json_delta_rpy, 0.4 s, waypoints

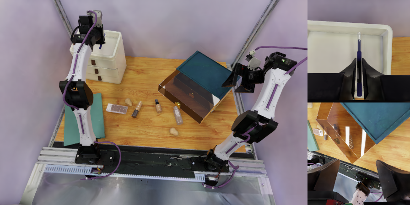R 313 -359 302, 45 45 -77, 6 -88 -48, 85. L 604 328 306, 89 -4 -45, -5 -100 -1, 10. Camera -182 6 949, 51 1 -86, 5 -100 3

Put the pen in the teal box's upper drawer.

{"right": {"position": {"x": -0.4, "y": 0.9, "z": -0.3}, "rotation": {"roll": 0.2, "pitch": 0.1, "yaw": 0.0}, "grip": 1.00}, "left": {"position": {"x": 2.1, "y": -1.9, "z": 20.0}, "rotation": {"roll": 0.0, "pitch": -3.0, "yaw": -0.7}, "grip": 0.00}}
